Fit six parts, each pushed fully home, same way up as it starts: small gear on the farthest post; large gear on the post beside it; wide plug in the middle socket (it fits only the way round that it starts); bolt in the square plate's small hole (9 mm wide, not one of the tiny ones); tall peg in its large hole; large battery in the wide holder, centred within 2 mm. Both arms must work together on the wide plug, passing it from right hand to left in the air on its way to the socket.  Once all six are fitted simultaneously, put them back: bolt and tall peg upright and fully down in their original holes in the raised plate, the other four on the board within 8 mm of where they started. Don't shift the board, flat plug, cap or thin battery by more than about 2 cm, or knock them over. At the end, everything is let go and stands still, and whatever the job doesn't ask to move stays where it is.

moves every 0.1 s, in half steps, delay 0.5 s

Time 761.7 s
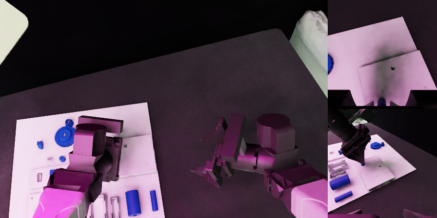C562 R520668305414541530533500594073 L466684303508582556599499487028

L498500499500500500472
L500500500500500500485
L502500501500500500487
L500500500500500500487
L500500500500500500487
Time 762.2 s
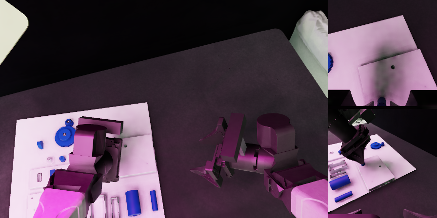C562 R520668305414541530533500594073 L466684303508582556599499487028

L501486503503500499490
L503474503507500498490
L503456505511500497490
L502440507516500497490
L503426509518500496490
L503422511520500496490
L503430509518500497490
L503440509516500497490
L485440493515496499490
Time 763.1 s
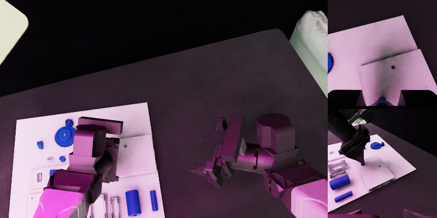C562 R520668305414541530533500594073 L466683303508582557599500487014

L468434477515490499490
L449442458513484498490
L432454450509478499490
L424472445502474501490
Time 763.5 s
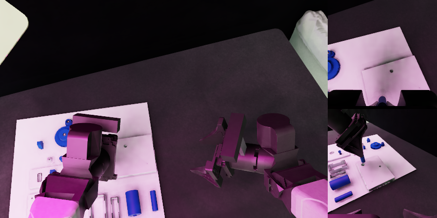C562 R520668305414541530533500594073 L466676304509578562599500487014

L425486441498474499490
L427490435496476501490
L426490431496474501490
L426488431495474503490
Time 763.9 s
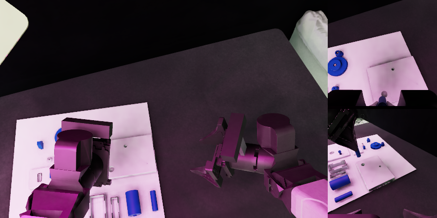C562 R520668305414541530533500594073 L462669299507574566599499490014

L425488433495474503490
L426490431495476503490
L449494449495482503490
L452504448491484501490
